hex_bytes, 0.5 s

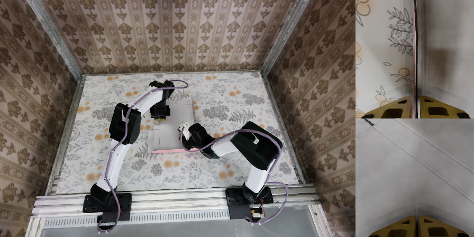R 35 920 448, -54 65 53, 70 0 71, 0. L -84 917 551, -7 100 -2, 100 7 6, 1. Camera 935, 1 86 52, 100 -1 0

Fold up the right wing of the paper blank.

7FC7FA7FE8017FE7FFFFF7E37ED7B48108247FDFFF
